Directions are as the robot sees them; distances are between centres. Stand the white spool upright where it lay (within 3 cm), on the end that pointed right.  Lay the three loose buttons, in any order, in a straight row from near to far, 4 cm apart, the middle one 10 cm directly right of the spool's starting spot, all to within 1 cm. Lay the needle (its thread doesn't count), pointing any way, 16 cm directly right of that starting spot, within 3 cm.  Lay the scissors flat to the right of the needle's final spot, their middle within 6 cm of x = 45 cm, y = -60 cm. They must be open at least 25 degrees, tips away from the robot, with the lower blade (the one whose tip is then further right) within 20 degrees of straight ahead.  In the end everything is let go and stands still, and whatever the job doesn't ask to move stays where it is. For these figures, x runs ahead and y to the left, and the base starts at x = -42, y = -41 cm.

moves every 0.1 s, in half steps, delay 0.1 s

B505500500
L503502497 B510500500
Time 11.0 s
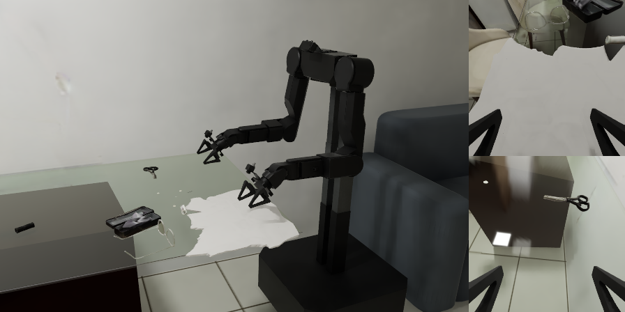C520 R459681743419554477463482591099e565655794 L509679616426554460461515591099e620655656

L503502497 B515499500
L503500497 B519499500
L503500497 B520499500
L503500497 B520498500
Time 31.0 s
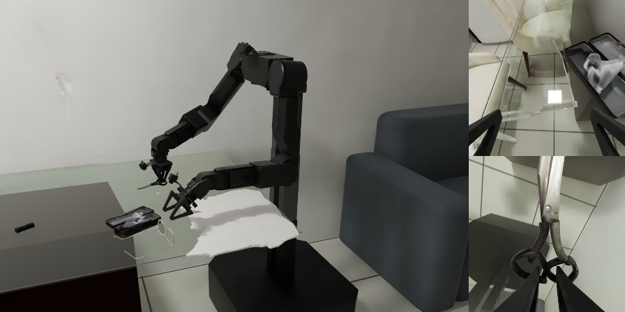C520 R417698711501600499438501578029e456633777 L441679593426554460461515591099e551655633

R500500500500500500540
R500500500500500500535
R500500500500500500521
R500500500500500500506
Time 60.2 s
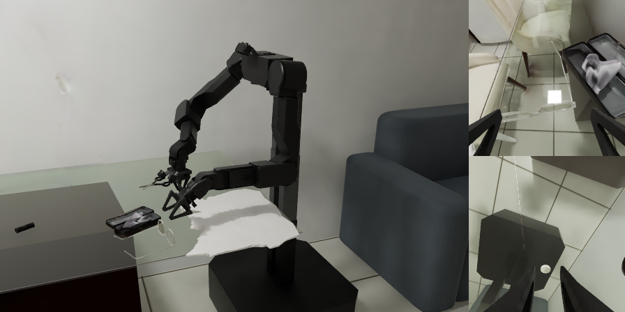C520 R440700688501600499433501574027e440622757 L440679593426554460461515591099e551655633

R502504494500500500472
R504504495500500500472
R506500496501500498485
R506500496498500499491
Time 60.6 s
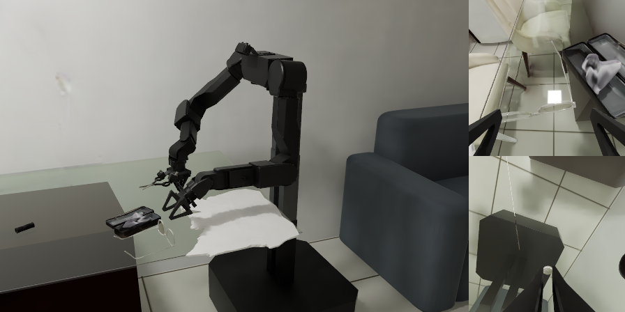C520 R440700689500600500433500575009e440622757 L440679593426554460461515591099e551655633

R505498493498498499491
R506500496499498497491
R504494495
R504488495
R504472495
R500458496
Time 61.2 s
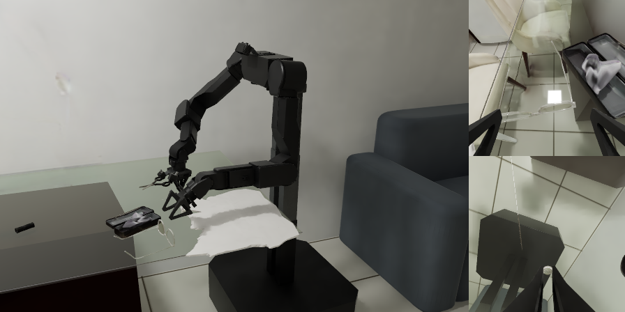C520 R441699689501600500433501574009e440622758 L440679593426554460461515591099e551655633

R495458496
R489462491
R492476493
R492486494
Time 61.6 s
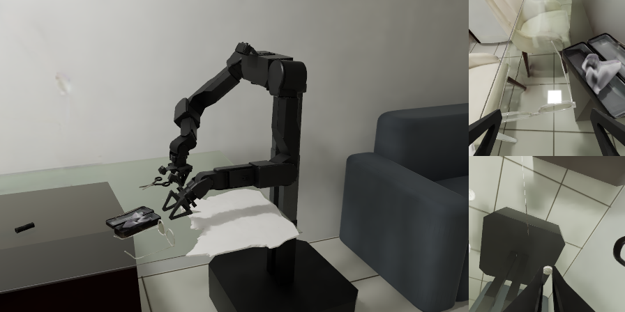C520 R442694689502600499433502574009e439620758 L440679593426554460461515591099e551655633

R491490496
R489490495
R490490498
R488490497
R493492497
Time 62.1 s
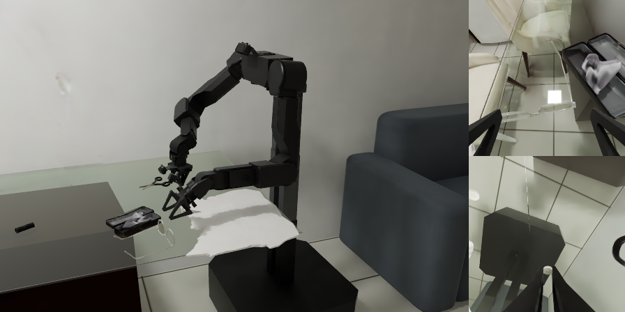C520 R441693688501600499433502574009e439619758 L440679593426554460461515591099e551655633

R497496497
hold
hold
R502498490500506500491
R505498483500510500491
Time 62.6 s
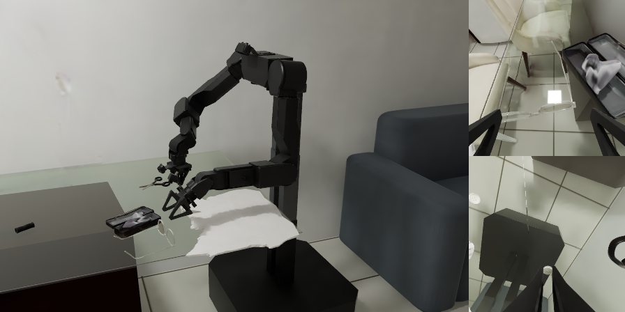C520 R441692689501600499434501575009e438619758 L440679593426554460461515591099e551655633

R513500462500520500491
R524500441498528499491
R530500426496532498491
R534506432497534497491
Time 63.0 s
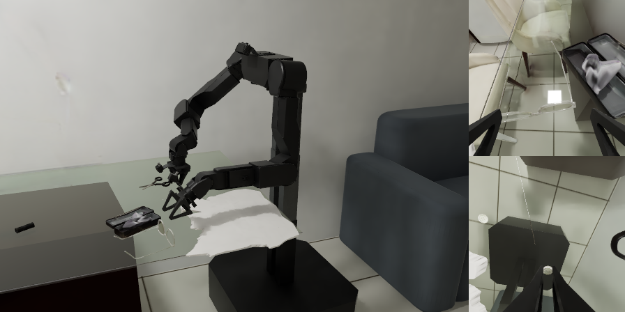C520 R441691683498600500447499585009e440621752 L440679593426554460461515591099e551655633

R533512436498536495491
R532512438497536497491
R530516443499534497491
R533520451500530496491
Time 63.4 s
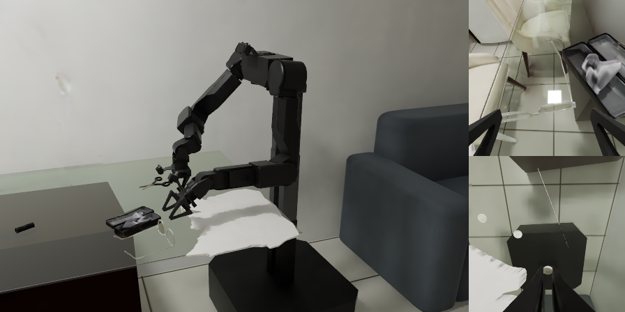C520 R445691672499600499470500595009e445627740 L440679593426554460461515591099e551655633

R525520465500522496491
R523522475500516496491
R519524484502514496491
R523524486502510496491
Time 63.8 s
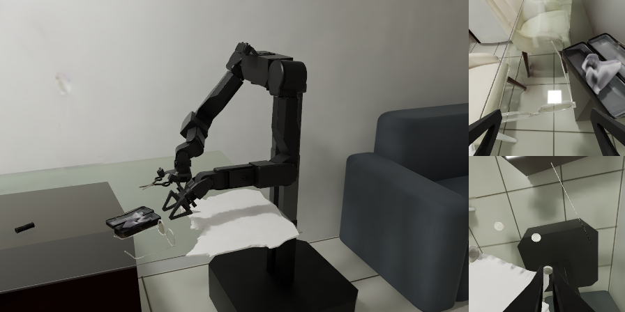C520 R447693666499600499484501599009e450631733 L440679593426554460461515591099e551655633

R524522488500506496491
R522522494e532526496
R520524498e531528498
R528524496500502494491
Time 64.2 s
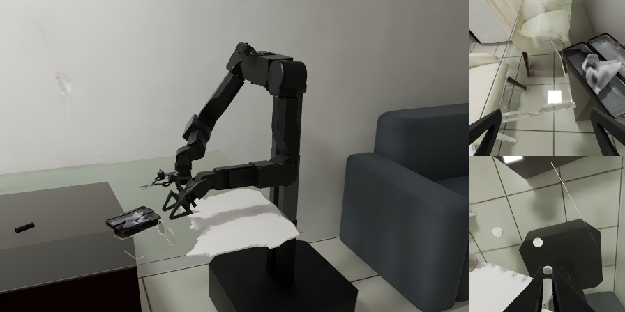C520 R447696666497600499487500599009e454634732 L440679593426554460461515591099e551655633

R525518493
R519514491
R518512492
R518510494
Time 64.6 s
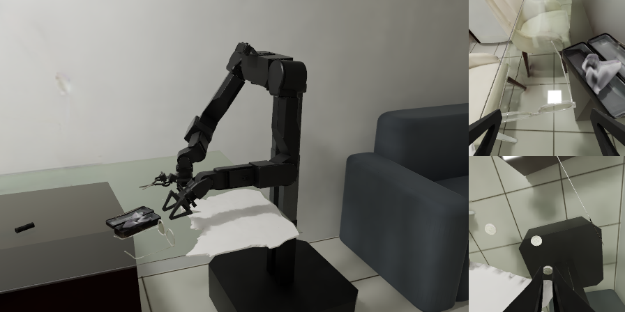C520 R449698666499600500487500599009e456636732 L440679593426554460461515591099e551655633

R516508493
R516506493
R513506495
R508504497
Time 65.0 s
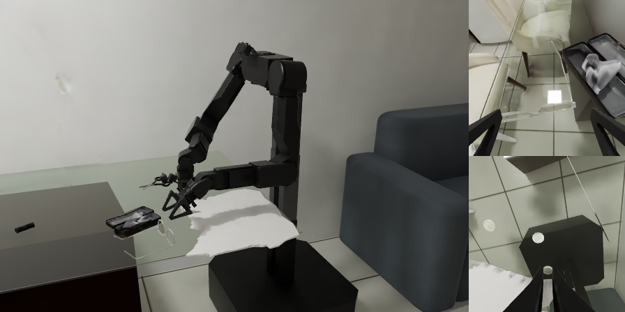C520 R450699665500600500487500599009e456636732 L440679593426554460461515591099e551655633

hold
hold
hold
R503500499500500500514
R502500501500500500510
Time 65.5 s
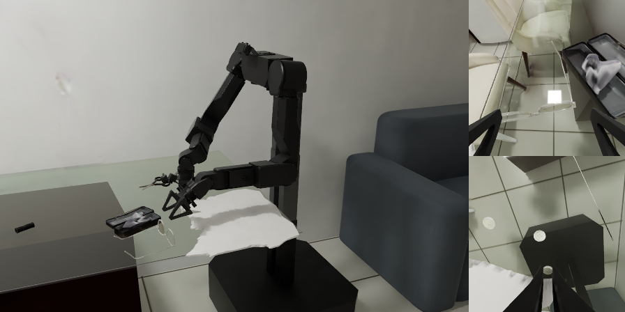C520 R451699665500600500488500599010e457637731 L440679593426554460461515591099e551655633

R500500500500500500508
hold
hold
hold
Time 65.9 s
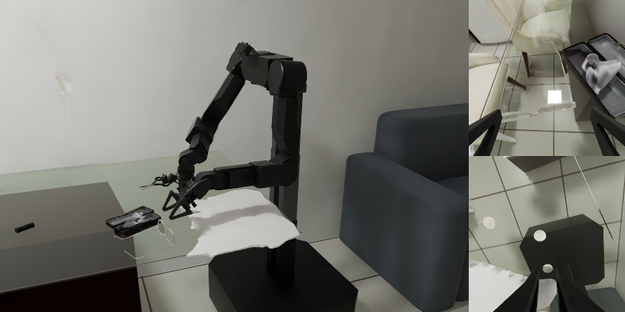C520 R451699665500600500488500599018e457637731 L440679593426554460461515591099e551655633

R498498499 L500502511502500494500
R498494499498500504500 L498506521506500492500
R490482503497500512500 L494506547511498485488
R486472503498498516500 L489508575516498476488
R475466524498496516500 L479502593520502478484
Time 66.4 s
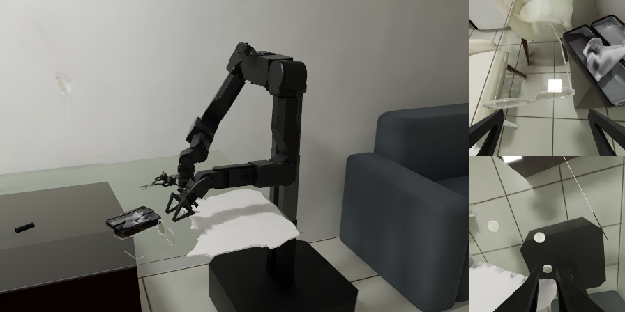C520 R450697664496600499489501599018e457636732 L443683597435566462461514591090e550656635

R456464549499498519500 L476494585517502479491
R449470550499500517500e479494552 L481492553510500487495
R450472549498500514500e482494553 L480494548508500490491
R462478551496500509500 L488500549511498485491
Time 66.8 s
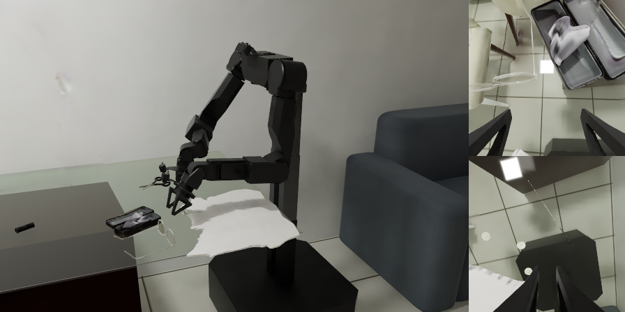C520 R443692671484599498488500599018e454636739 L441685611446579469462510592075e543657641

R455476568498500510500 L486502561513500484494
R461486558501500507500 L484498545508502490500
R462480549500500511500 L485500541508502490490e474496500
R460474551497498512500 L493508545509498482491e470494499
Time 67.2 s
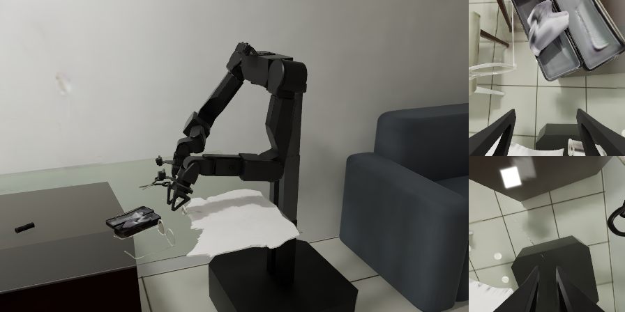C520 R438689680479598497488500599018e451634749 L440685619455586474462508592066e538657645

R450470568498500514500e495492576 L488508556512502481495
R455478557500502511500e500496558 L487502542509502489500
R472488551498502504500 L486504544509500489491
R471484555500500506500 L490508550509500482491
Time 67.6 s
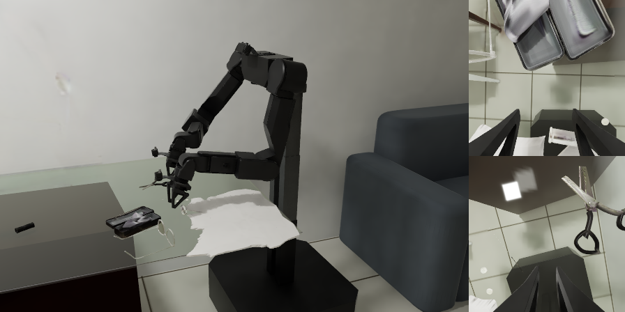C520 R430684689471596495487501599018e450633760 L440687627467592480462506592054e533656645

R456478575500502511500 L486508559513500479494e459492505
R463482558501502509500 L485504546509502489500e470492494
R470484552499500508500 L487506542507504488490
R467480554498498510500e518498561 L497512549513498479490
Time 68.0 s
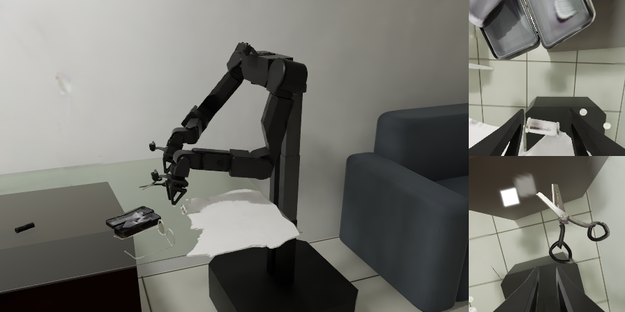C520 R423681698465594495487500599018e450631768 L439688635477596486462504592046e528655647

R460476572498502510500e521496571 L490510561515500478495
R472488553500504506500e511494548 L484500545508502490491e468490493
R490494524e501492520 L490500520501502498491e484490470
R500496504e498496506 L500502496496504498494e496492462
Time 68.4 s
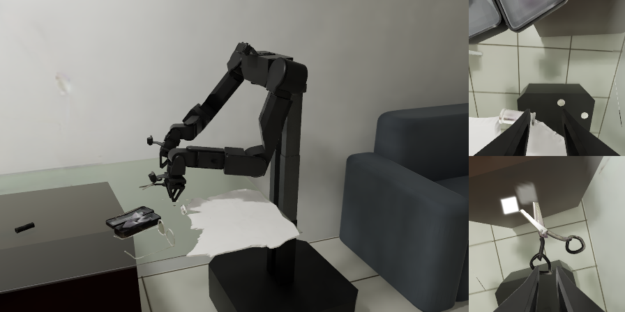C520 R417678707460591495488501599018e453631777 L438689645487599494461500592032e523654648

R495492513 L501518507502500490500
R495492513 L498508510502500490500
R494494515 L496498516502500494500e487486510
R500498515e510494508 L495486507e493486497
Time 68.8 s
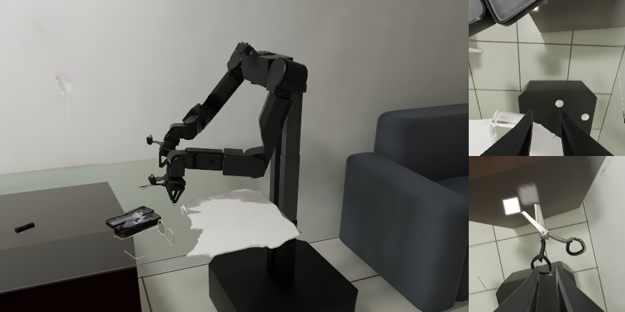C520 R417678707459591493486502599018e454631777 L439692646491599495462501592029e521653646

R492492520502502501500 L494500519505500493500
R490492520 L495498517503500493500
R496496516 L496492516502500494500
R492494519504502502500 L494492526505500493500
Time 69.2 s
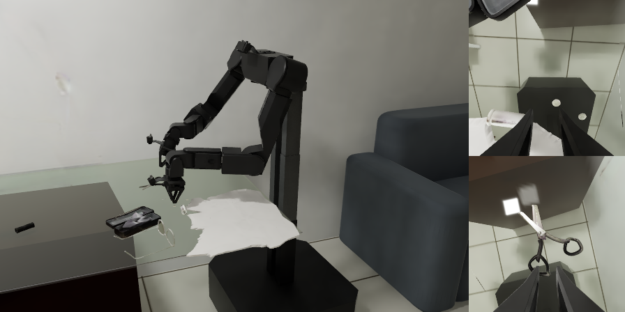C520 R416678708459591493487502599018e456631779 L439693647494600496461501592029e520651646

R491492516 L494492521504500495500
R497496514 L494492519504502495500
R498498510 L496500516504502495500e484482481
R500500511 L495510517505500493500e481482477
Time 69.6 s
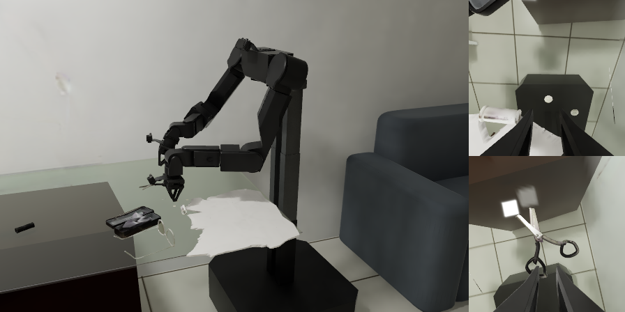C520 R415677709457590494487501599018e456629779 L439692651497600500460499592029e518648647

R499500508 L495510502496504494500
R499500508 L501514492
R497498507 L503516493
R497498507e508502507 L502516494e495492476
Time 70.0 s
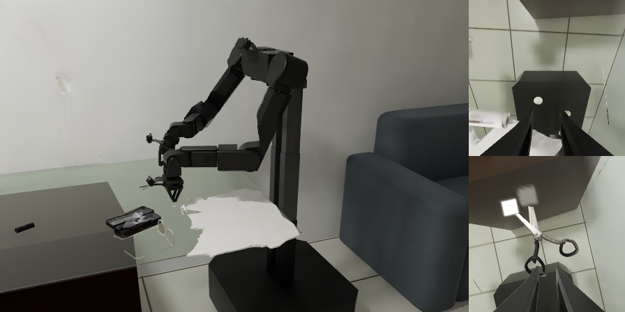C520 R416677710458591494487501599018e457629779 L438694653500600500461500592029e516646645

R497498507e508502507 L502512496e492490471
R497498507 L500508485494502500500
L497506486
L500504496
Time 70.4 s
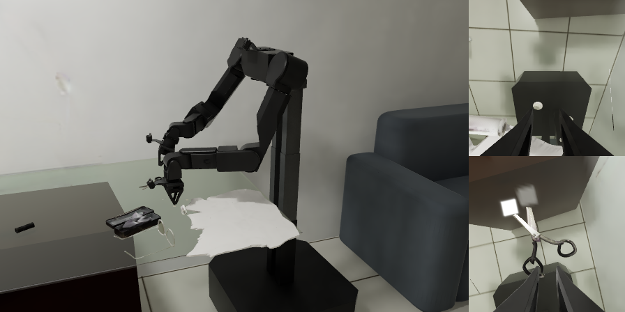C520 R415677710458591494488501599018e457629780 L438697653499600501461499592029e516646643

R500496500 L500502496e495492487
L500498496e495492487
L498498488
L499496487
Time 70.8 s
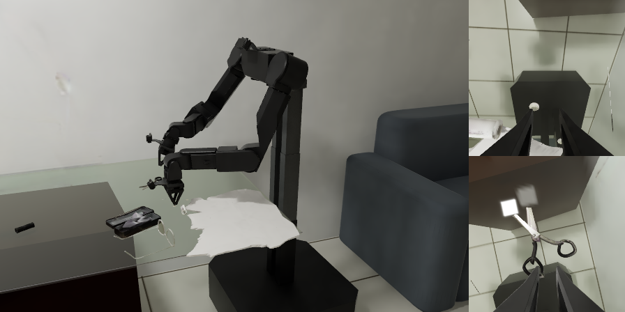C520 R415677710458591494488500599018e457629780 L439698654500600501461499592029e515645642

L498496488
L499496493
L500498496
hold
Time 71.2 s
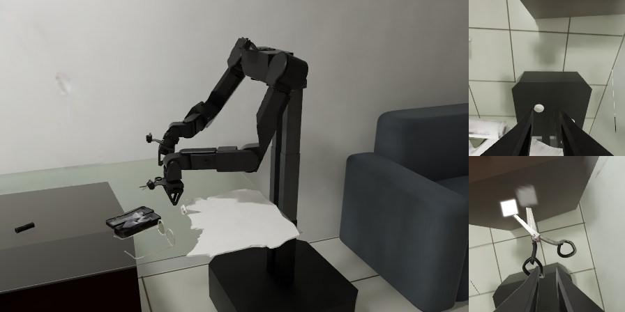C520 R415677710458591494488500599018e457629780 L438698652500600500461499592029e515645641

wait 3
L503498497
L507500494
L510502491
L511502494e505494478
L507504499e501492477
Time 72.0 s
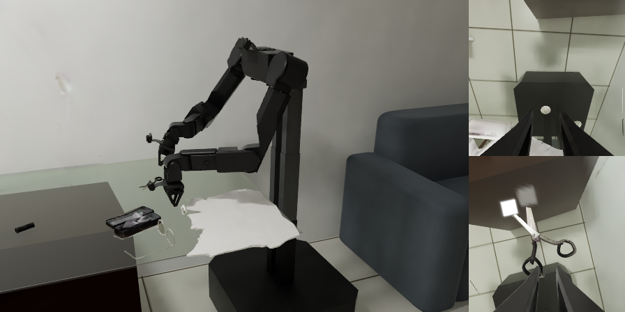C520 R415677711458591494488500599018e458629780 L439699651500600500460500592029e515645640

L504502495
L497500501
L498502506
L500504506
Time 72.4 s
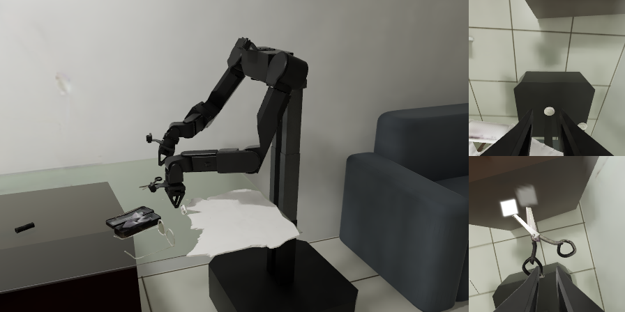C520 R415677711458591494488500599018e457629780 L440700650500600499461500592029e516644637

L500508506e491488485
L502508505e490488483
L506510502
L505506504
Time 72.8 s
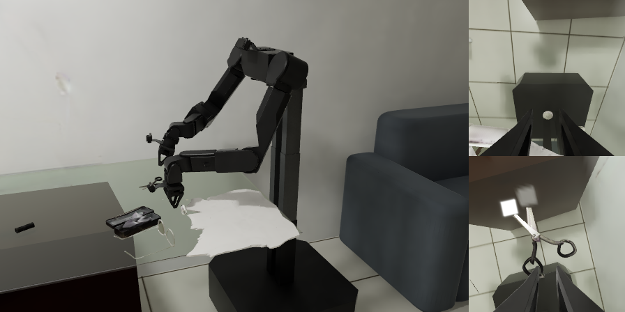C520 R415677710458591494487500599018e457629780 L439700650499600500461499592029e514643634

L507506505
L508508506
L508508506
L505504504
L505504504
L505504504
L505504504
L505504504
L505504504
L505504504
L505506504
L505504504
L505504504
L505504504
L505504504
L505504504501500498471
L505504504501500498471
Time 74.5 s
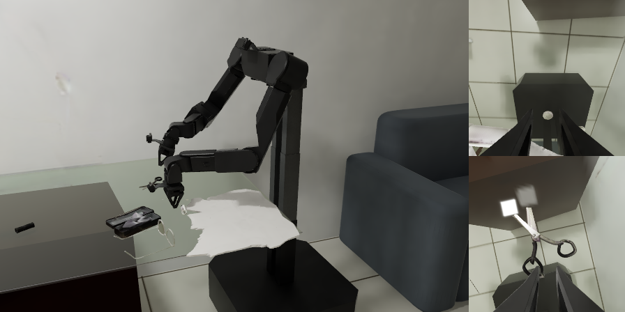C520 R415677710458591494487500599018e457629780 L439700649499600500460500592022e514643634

L508502508501502498484
L510502508501502498491
L504500506501500498491
L504500506501500498491
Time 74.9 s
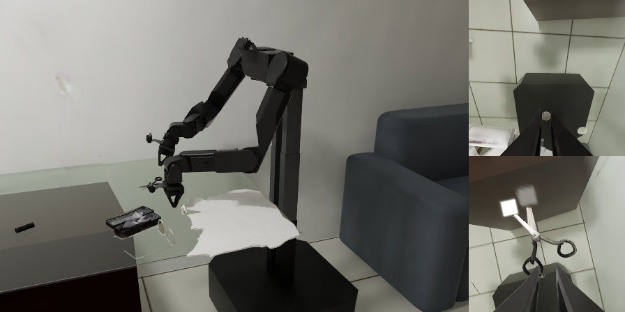C520 R415677710458591494487500599018e457629780 L439700649499600499460500592009e514643634

L506496507
L505490509
L501474507e496488479
L500460504e493484469
L496458498
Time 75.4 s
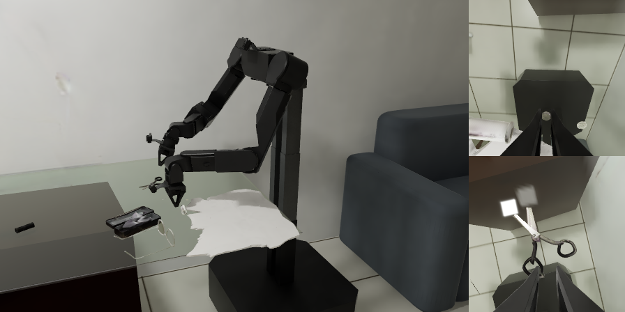C520 R415677710458591494487500599018e457629780 L441699650502600500459501591009e514642633

L486456498500502506491
L489470506502502505491
L494484504
L497490501
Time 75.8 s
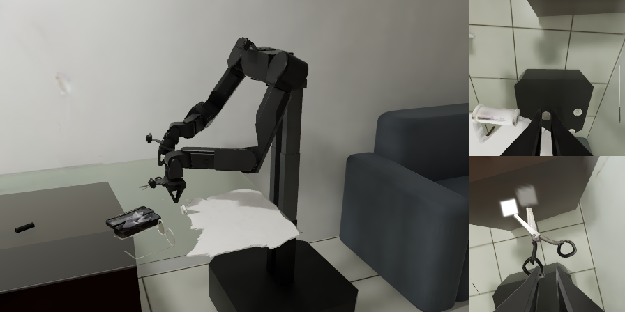C520 R415677710458591494487500599018e457629780 L441695650501600500460500592009e513641630

L497490501
L497490503
L497490503
L497492501
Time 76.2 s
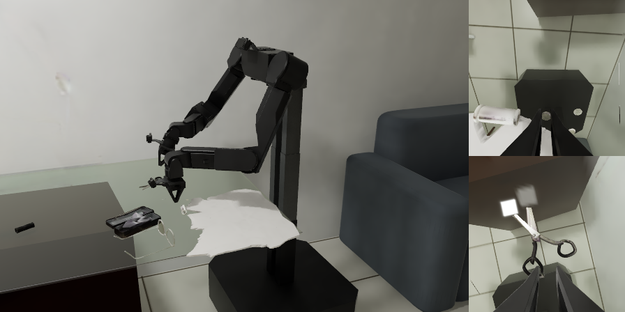C520 R415677710458591494487500599018e457629780 L440694650501600500460500592009e514641630

L499494502
hold
hold
hold
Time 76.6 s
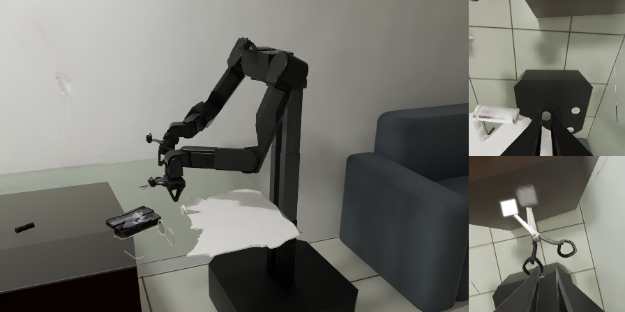C520 R415677710458591494487500599018e457629780 L440694650500600500461500592009e512640630

hold
L491498507
L481498516
L466500529
L459504542e448478522
L464504546e449476520
L477504523
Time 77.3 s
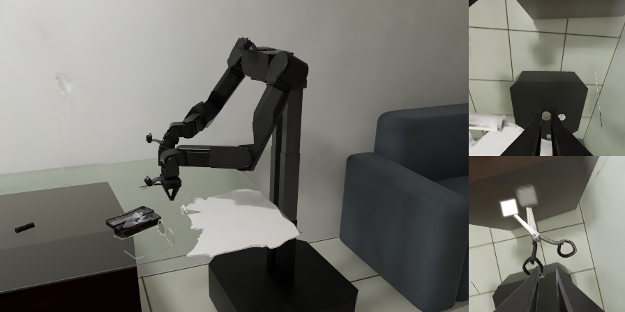C520 R415677710458591494487500599018e457629780 L435694654500600501460499592009e508639632

L486510518
L491518522
L488516523e475484509
L490508520e474482500
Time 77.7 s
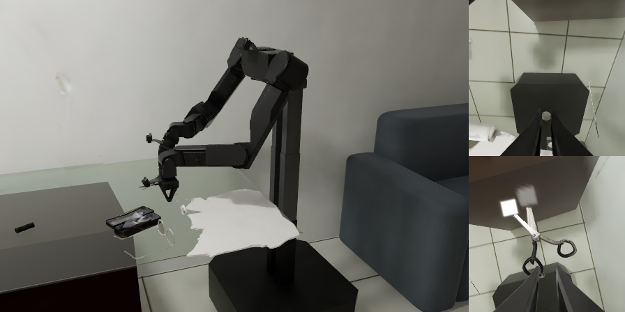C520 R415677710458591494487500599018e457629780 L433697656500600501460499591009e505637633

L490504504496504500491
L495510502
L502516505
L501514507
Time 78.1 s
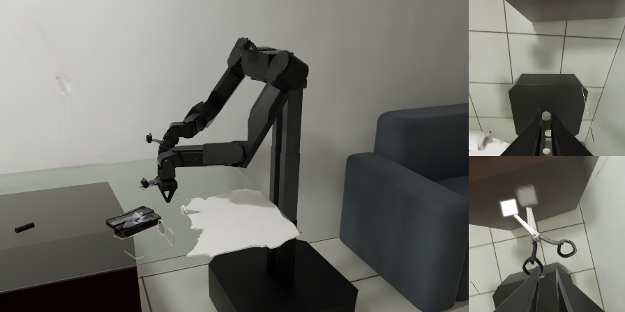C520 R415677710458591494487500599018e457629780 L431698656499600500460500592009e502635633

L500510511e487488499
L501506513e487488499
L500502504
hold
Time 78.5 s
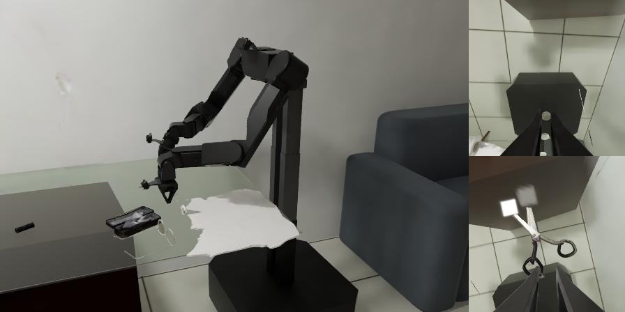C520 R415677710458591494487500599018e457629780 L431700658500600502461498592009e501634633

hold
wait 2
L501500498498500499515
L501500498498498499515
L501500498498498499513
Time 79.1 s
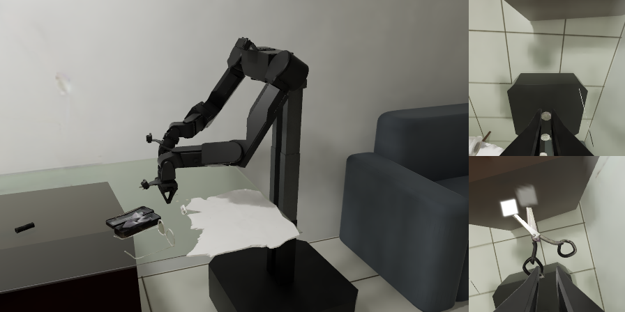C520 R415677710458591494487500599018e457629780 L431700658500600501461499592015e501634633

hold
hold
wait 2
L502494501
L502488501
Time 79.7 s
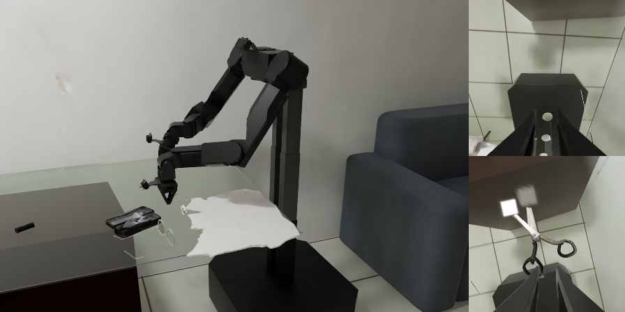C520 R415677710458591494487500599018e457629780 L431700658500600500460500592022e500634633

L501474498502496501500
L501460498506492502500
L500454494510482508500e508492469
L501456492513472510500e514494467
